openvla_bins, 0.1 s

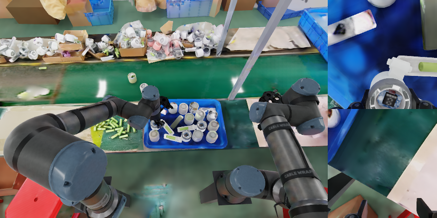R 509 80 875, 2 51 86, 84 -48 27, 71. L -50 87 1021, 3 51 86, 71 60 -38, 57. Camera 975, -2 -51 -86

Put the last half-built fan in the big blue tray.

128 128 128 128 128 128 207 128 128 128 128 128 128 114
